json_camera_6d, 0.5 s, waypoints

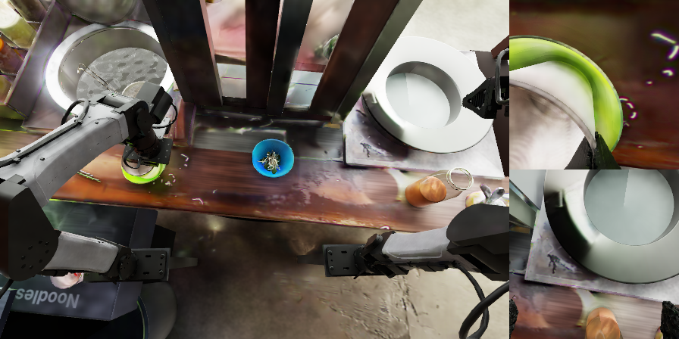R 455 -132 495, -5 -17 98, 100 -3 5, 94. L -264 -21 690, -16 33 93, 98 14 11, 3. Camera 730, 2 -33 -94
{"right": {"position": [0.455, -0.132, 0.495], "rotation": [-0.023, -0.984, -0.176, 0.998, -0.032, 0.046], "gripper": 0.094}, "left": {"position": [-0.264, -0.021, 0.690], "rotation": [0.095, -0.935, 0.342, 0.983, 0.142, 0.114], "gripper": 0.003}}

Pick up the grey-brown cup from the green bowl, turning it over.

{"right": {"position": [0.455, -0.132, 0.495], "rotation": [-0.023, -0.984, -0.176, 0.998, -0.032, 0.046], "gripper": 0.094}, "left": {"position": [-0.242, -0.044, 0.625], "rotation": [0.091, -0.937, 0.338, 0.985, 0.135, 0.110], "gripper": 0.000}}
